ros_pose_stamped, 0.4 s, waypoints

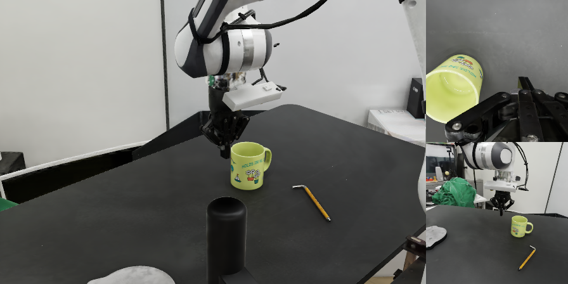R 590 -164 128, -2 1 -100, 9 100 1, 0. Camera -108 513 625, 66 -61 -43, -68 -74 0
pose: {position: {x: 0.5902, y: -0.1635, z: 0.1279}, orientation: {x: -0.043, y: -0.999, z: -0.004, w: 0.008}}
gripper: {position: 0.0000}

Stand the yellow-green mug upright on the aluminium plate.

pose: {position: {x: 0.5986, y: -0.1900, z: 0.1533}, orientation: {x: 0.001, y: -1.000, z: -0.004, w: 0.001}}
gripper: {position: 0.0347}
